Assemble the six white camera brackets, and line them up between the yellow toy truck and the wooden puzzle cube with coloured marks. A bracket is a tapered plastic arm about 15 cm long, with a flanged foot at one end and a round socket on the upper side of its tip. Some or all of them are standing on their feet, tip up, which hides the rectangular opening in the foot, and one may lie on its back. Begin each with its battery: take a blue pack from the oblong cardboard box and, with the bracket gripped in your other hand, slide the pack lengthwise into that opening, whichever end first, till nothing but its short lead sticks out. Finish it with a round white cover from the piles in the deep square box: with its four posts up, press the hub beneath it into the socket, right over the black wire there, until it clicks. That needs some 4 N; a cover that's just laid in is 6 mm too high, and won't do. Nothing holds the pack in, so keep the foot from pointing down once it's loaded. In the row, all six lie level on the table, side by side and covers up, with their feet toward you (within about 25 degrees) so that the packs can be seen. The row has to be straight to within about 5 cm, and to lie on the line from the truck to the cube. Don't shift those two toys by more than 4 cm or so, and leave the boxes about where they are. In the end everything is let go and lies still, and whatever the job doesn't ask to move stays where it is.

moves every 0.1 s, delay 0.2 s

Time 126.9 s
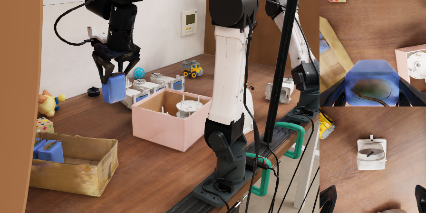C523 R582577608494599514594501535091 L468570456476594523570501572057

L521472528506511507490
L527473534506514506490
L519475525506510506490
L518477524505509505490
L521480528505511505490
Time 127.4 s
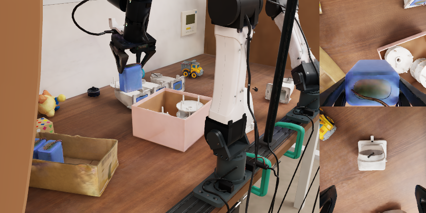C523 R582577608494599514594501535091 L477567467479594527581501559057

L526482535505514504490
L517485526504509503490
L517488526504509503490
L521488529504511503490
L527488535504514503490
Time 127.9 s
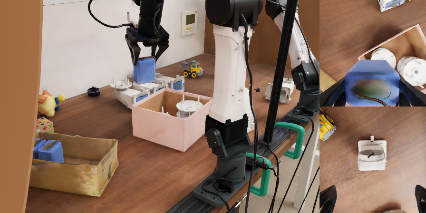C523 R582577608494599514594501535091 L486566477483594530588501547057

L518487526505509503490
L518489526505509502490
L521490530505511502490
L527492537505514502490
L519490528505511502490
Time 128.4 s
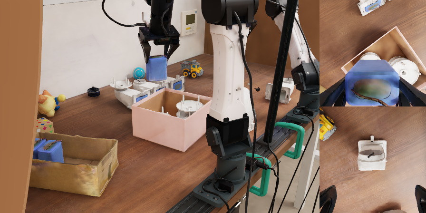C523 R582577608494599514594501535091 L496567487488594531595501533057

L518490528506511502490
L521490532507512502490
L528493538507515501490
L522492530506511501490
L521493530506511500490
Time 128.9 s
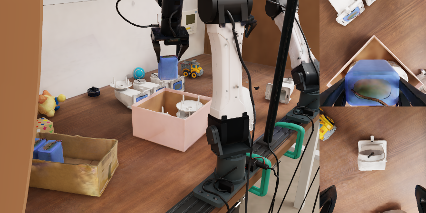C523 R582577608494599514594501535091 L506571498493595531599501517057

L523493533507512500490
L529496538507515500490
L524494529507512499490
L523495529507512499490
L524496532507512499490
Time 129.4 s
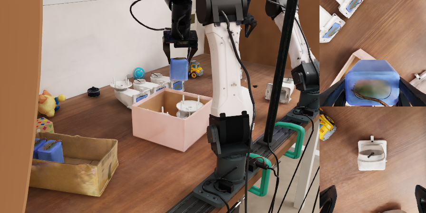C523 R582577608494599514594501535091 L515576508499595530600501502057

L529500538507515499490
L524498528506512498490
L523501526506511498490
L522502528507511499490
L524505531508512499490
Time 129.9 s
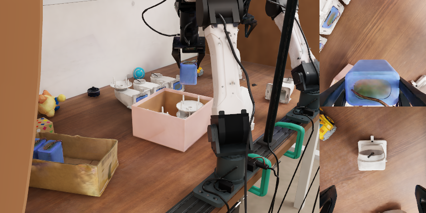C523 R582577608494599514594501535091 L522582516504596528599500489057

L522515525506511498490
L517519518506508498490
L512519512505506498490
L510521503502505498490
L509519501502504498490
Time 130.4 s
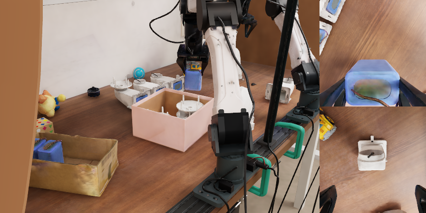C523 R582577608494599514594501535091 L527592525506594532598501479057

L509514501503503498490
L508509501503503498490
L508506502503502498490
L508504502503502498490
L507504502503502497490
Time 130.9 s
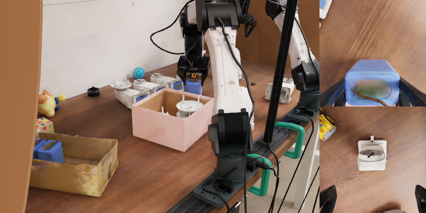C523 R582577608494599514594501535091 L527600524506595532597501478057

L507504502503502497490
L507504502503502498490
L507502502503502498490
L506499502502502498490
L506497503503502498490
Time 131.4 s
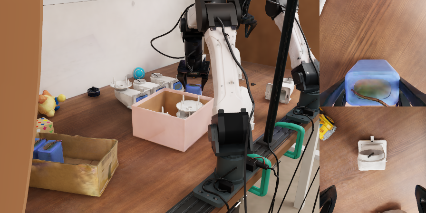C523 R582577608494599513594501535091 L528604524507595532597500477057

L506495504503502498490
L506494504503502498490
L506494504503502498490
L505494504503501498490
L504495502503501499490
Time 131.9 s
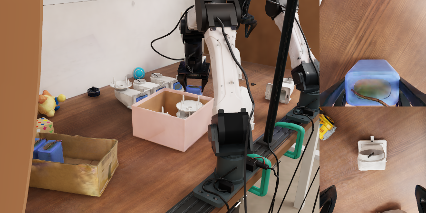C523 R582577608494599513594501535091 L528604524508594532597500477057

L504495501
L503495500
L502493501
L500493501
L499493501
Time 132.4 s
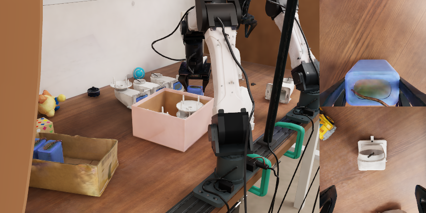C523 R582577608494599513594501535091 L529605524509594533597499476057

L499493501
L499494501
L499494501
L499495500
L499497500
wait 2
